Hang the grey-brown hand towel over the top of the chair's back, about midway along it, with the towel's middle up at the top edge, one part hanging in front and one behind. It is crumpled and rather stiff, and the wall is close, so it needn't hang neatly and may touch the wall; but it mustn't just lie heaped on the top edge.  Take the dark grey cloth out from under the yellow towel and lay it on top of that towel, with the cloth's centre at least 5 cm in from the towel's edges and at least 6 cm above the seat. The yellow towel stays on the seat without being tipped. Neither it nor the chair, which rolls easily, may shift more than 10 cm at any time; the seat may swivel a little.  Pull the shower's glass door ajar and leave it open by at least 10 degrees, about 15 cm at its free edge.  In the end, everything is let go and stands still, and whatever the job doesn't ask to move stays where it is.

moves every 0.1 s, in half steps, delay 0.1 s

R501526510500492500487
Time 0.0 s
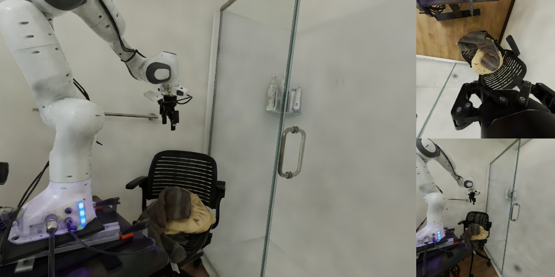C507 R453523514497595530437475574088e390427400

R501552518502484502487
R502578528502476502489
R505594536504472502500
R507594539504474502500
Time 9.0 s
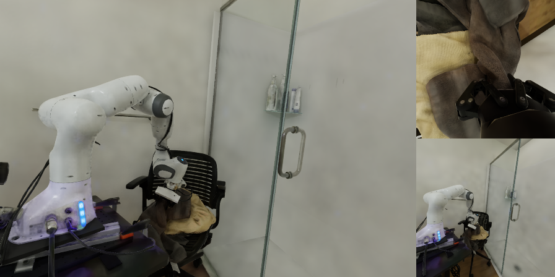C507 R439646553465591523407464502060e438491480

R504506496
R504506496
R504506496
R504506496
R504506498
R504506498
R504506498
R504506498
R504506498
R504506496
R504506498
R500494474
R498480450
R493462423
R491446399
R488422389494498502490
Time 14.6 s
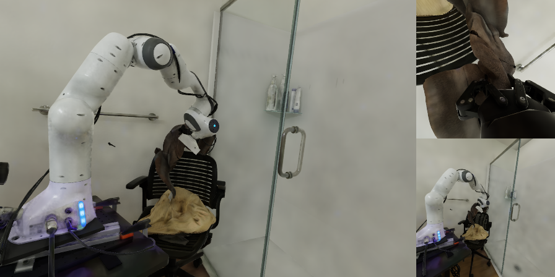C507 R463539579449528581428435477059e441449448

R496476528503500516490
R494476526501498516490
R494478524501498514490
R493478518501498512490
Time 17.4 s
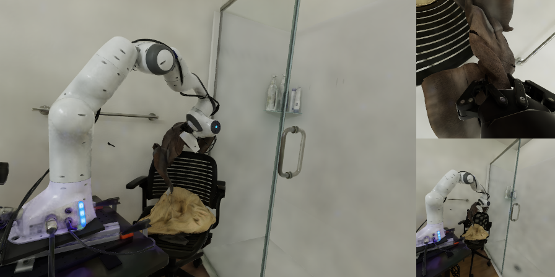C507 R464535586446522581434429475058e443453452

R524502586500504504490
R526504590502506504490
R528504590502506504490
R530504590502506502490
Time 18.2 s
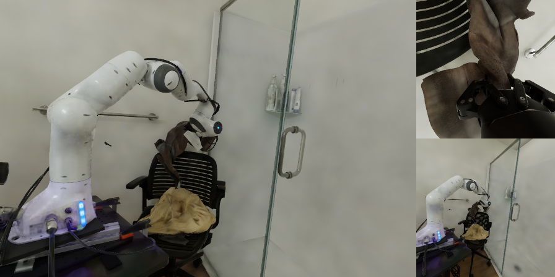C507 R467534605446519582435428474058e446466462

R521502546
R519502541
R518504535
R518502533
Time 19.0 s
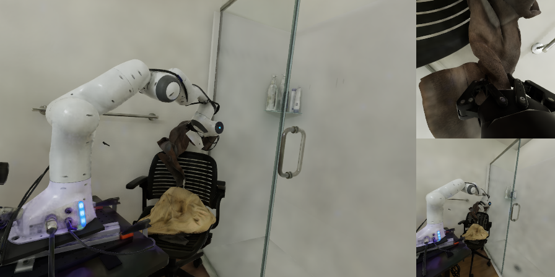C507 R469534614446518582436428473058e447474467

R520502526498506502490
R521504520498506502490
R519504513498508502490
R519504509498508502490
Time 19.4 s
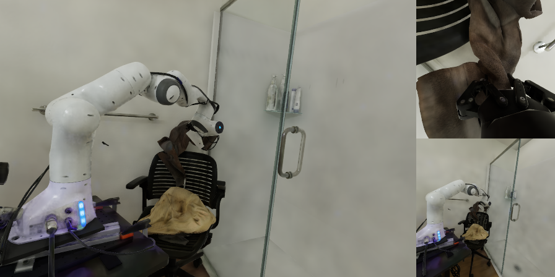C507 R469534616445518582436428473057e447477469

R520502507498508502490
R520502507498508502490
R518502507498506502490
R514500507
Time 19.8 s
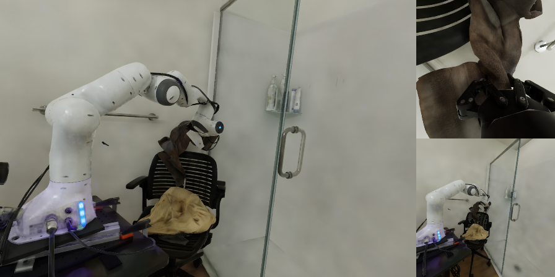C507 R470534617446518582436428474057e447477469

R510500507
R506498504
R504498504
R504496502
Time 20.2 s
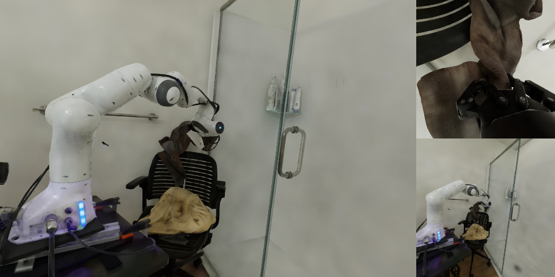C507 R471534617447519583436427476057e447478469

R502496502
R502496502
R502496500
R502496500
R502500504502502502490
R503504508
R505508512500502504490
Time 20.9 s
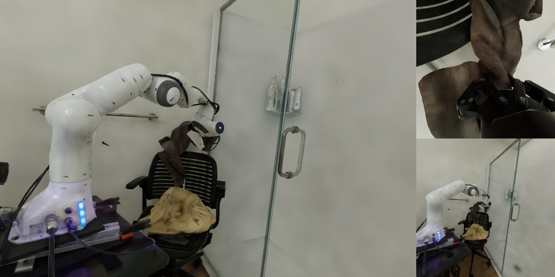C507 R471535618448519583436427476057e447479470

R507512515500502506490
R505512514500502506490
R505516512499502508490
R505518514499502508490
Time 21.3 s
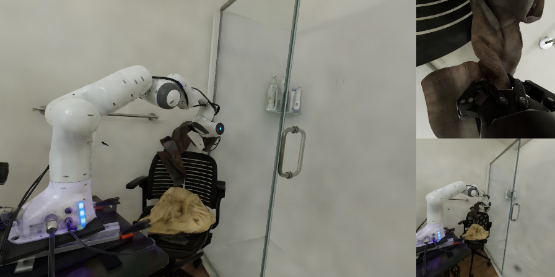C507 R472535619448518584437426477057e447481470

R503520514497502510490
R501522516497502510490
R499524516499502510490
R500500500500500500490
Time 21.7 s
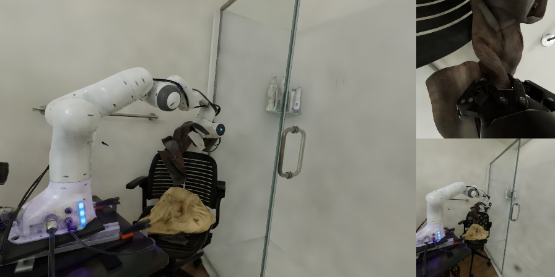C507 R474536620449517584438424478056e447482471

R500500500
hold
hold
hold
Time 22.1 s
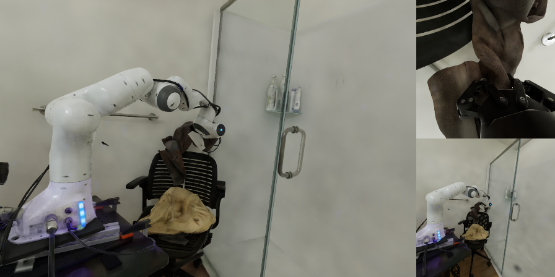C507 R474536620449517584439424478056e448483471

hold
R498492506500500502490
R495484510
R495480518500502506490
R494478526499502508490
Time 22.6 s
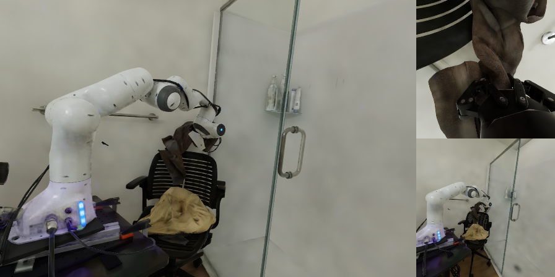C507 R475536620449517584440423479056e447483471

R496480532499502510490
R496486534499504510490
R500494530499502508490
R502500526499502508490
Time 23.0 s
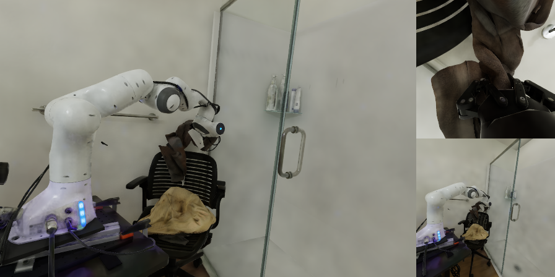C507 R474534623450516585443420481056e447485472

R502504524499500508490
R500508522500500506490
R495506520
R491506513
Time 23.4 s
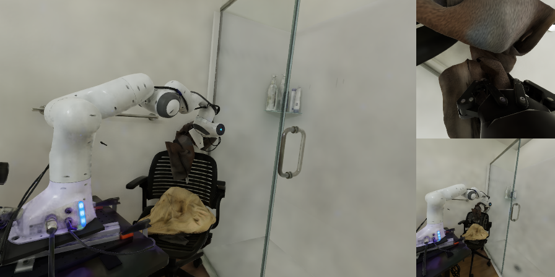C507 R476534626451514586447417483054e446489474

R489504507
R490504503
R490504499
R490504499
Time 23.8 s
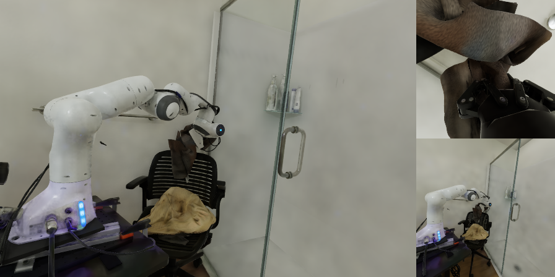C507 R476534628451514586447417483053e446492475

R492504497
R494504498
R494504498
R494504498
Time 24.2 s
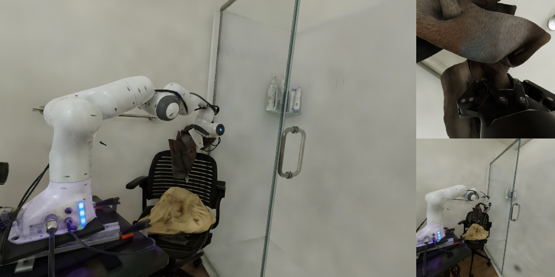C507 R475534628450514586446417483052e446492475

R494504498
R496504498
R496504498
R496502498
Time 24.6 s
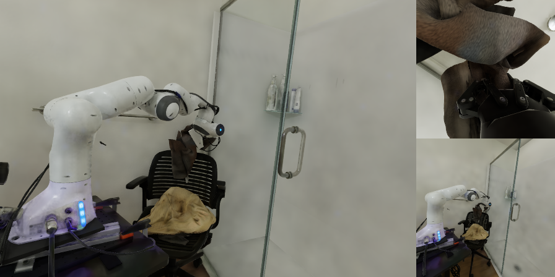C507 R475534628450514586446417483052e446492475

R498502498
hold
hold
hold
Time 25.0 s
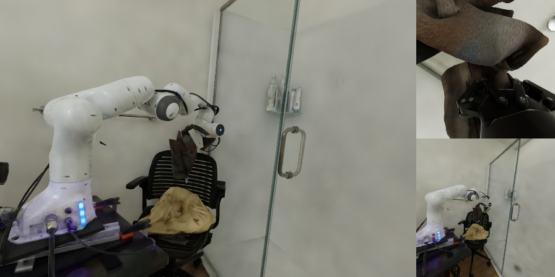C507 R475534628450514585446417483052e446492475

hold
hold
hold
hold
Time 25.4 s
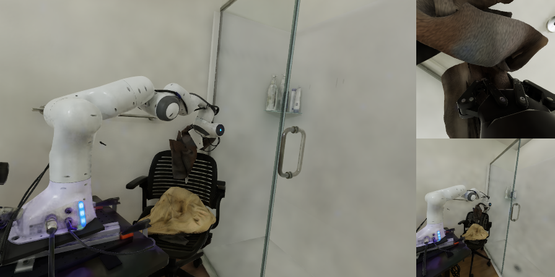C507 R474534628449514585447417482052e446492475

hold
hold
hold
R502506500500502502490
R502512500500502504490
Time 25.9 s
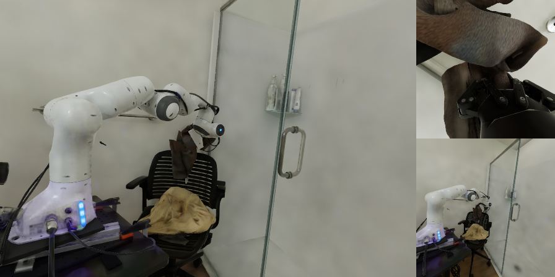C507 R474535627449514585447417482052e446492475

R502516502498504506490
R500520502498504506490
R500524502497504508490
R498530502499504508490
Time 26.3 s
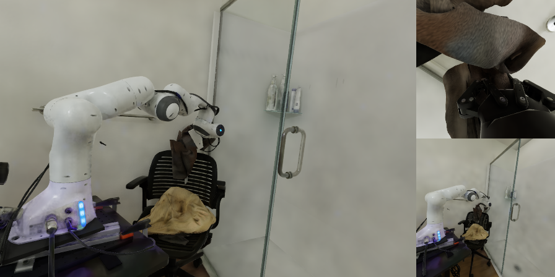C507 R474535627449514585448416483052e446493475

R498534504499504508490
R498538504499504508490
R496542504497504508490
R496544502497504508490
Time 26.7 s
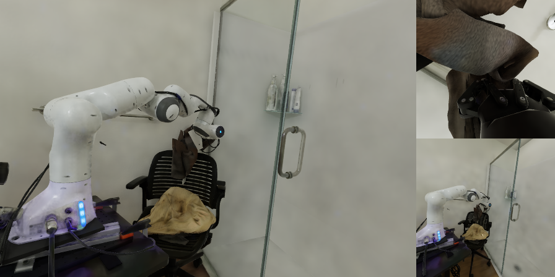C507 R475536628450513585450415484051e446494476

R494548502498504506490
R492550501498504506490
R492552501498506506490
R494552502498506506490
